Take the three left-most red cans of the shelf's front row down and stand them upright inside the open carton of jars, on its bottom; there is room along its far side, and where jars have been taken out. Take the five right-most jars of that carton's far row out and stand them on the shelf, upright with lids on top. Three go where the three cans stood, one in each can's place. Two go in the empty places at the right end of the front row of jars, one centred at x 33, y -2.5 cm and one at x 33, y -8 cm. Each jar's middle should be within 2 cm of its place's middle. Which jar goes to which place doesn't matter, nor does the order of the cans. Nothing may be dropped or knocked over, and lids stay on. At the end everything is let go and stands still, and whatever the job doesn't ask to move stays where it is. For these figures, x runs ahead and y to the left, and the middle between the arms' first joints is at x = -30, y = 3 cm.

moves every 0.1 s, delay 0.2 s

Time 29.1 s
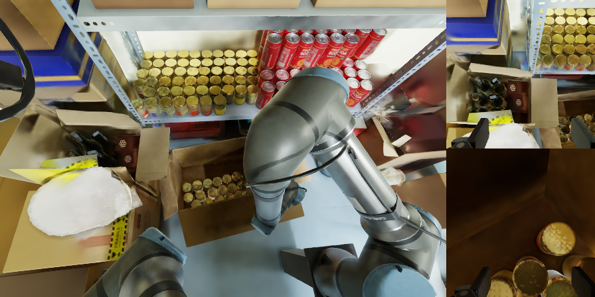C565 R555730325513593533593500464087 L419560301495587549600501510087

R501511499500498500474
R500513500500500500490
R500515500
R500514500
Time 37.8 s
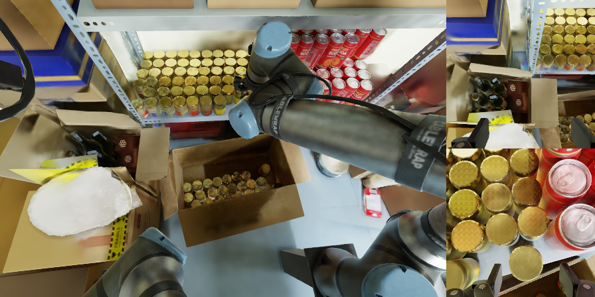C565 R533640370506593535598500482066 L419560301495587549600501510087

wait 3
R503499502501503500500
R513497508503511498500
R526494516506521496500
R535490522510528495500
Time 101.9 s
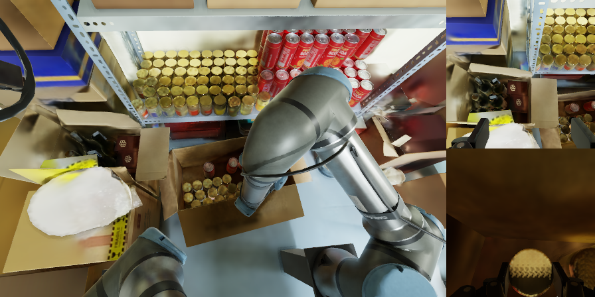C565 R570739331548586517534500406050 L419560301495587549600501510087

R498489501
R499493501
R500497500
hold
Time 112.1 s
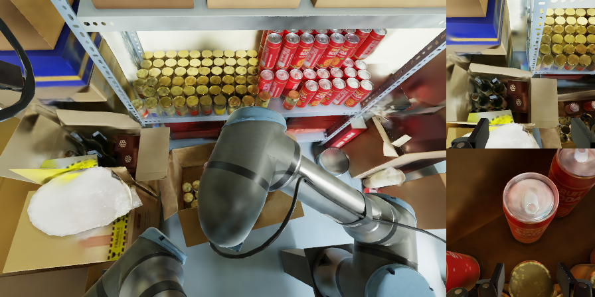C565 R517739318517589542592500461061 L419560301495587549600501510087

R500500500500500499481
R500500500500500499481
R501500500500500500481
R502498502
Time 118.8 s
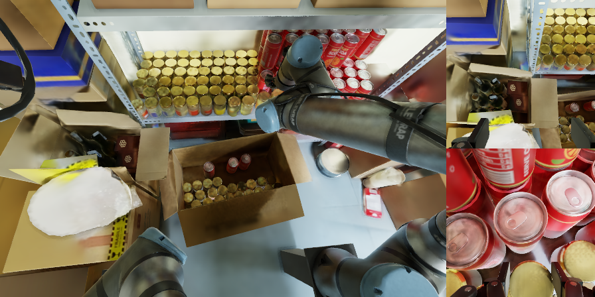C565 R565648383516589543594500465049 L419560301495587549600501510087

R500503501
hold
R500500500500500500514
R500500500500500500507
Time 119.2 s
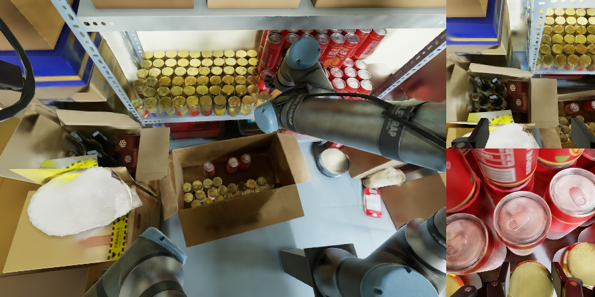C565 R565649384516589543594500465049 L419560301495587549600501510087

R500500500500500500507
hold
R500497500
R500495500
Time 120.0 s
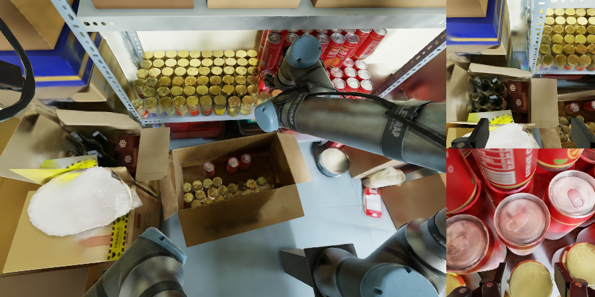C565 R565648384516589542594500465056 L419560301495587549600501510087

R498486497500500500505
R498486496
R498491498
R499495499
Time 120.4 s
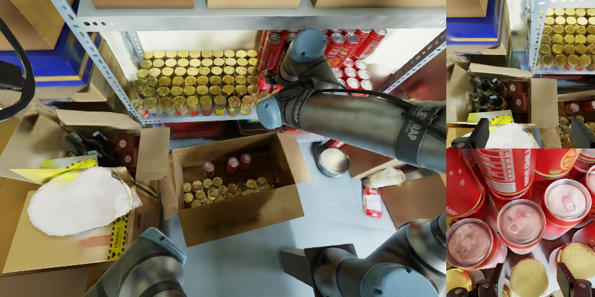C565 R565644383516589542594500465061 L419560301495587549600501510087

hold
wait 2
R498493491501498500500
R496478468503495499500
R495464442505490499500
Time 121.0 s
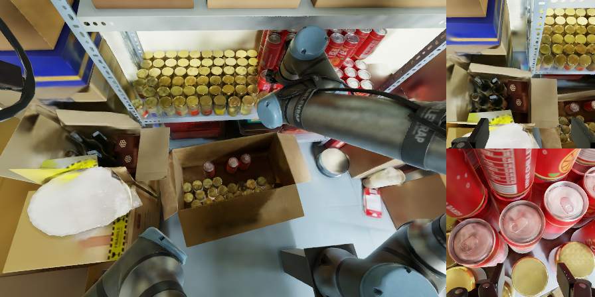C565 R564642382516589542594500465061 L419560301495587549600501510087

R497459425506487498500
R502467428506487499500
R504480448505491499500
R503492475502496500500
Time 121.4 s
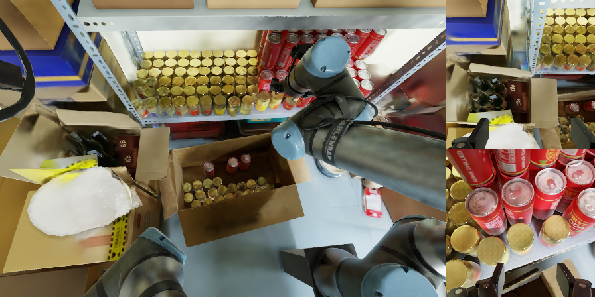C565 R563630362512586549597500477061 L419560301495587549600501510087

R500498494
hold
hold
hold
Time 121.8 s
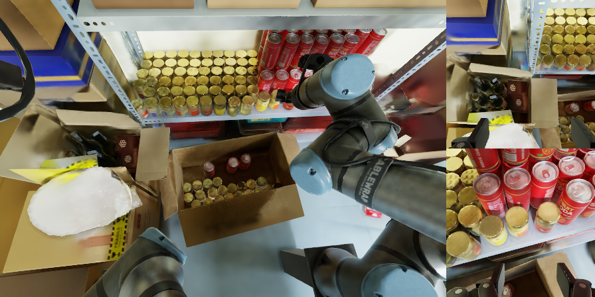C565 R564627352509585552598500483061 L419560301495587549600501510087

hold
hold
hold
hold
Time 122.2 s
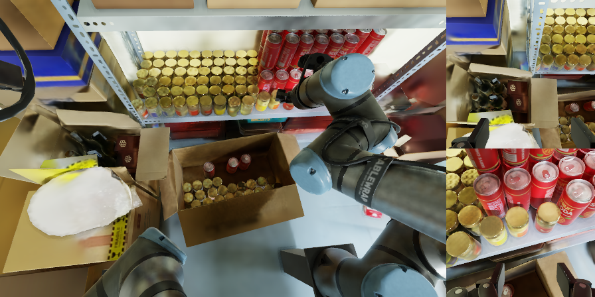C565 R564627352509585552598500482061 L419560301495587549600501510087

hold
hold
hold
hold
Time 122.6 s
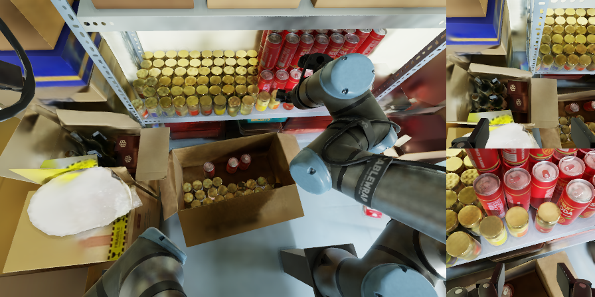C565 R564627352509585552598500483061 L419560301495587549600501510087

hold
hold
hold
hold
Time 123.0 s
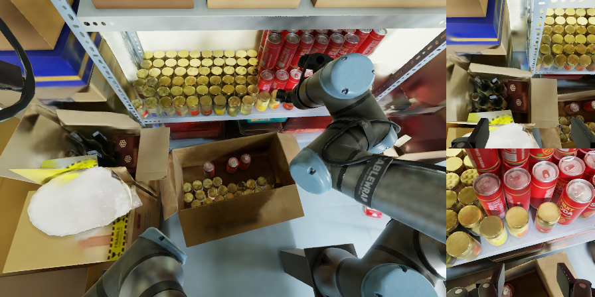C565 R564627352509585552598500483061 L419560301495587549600501510087

done
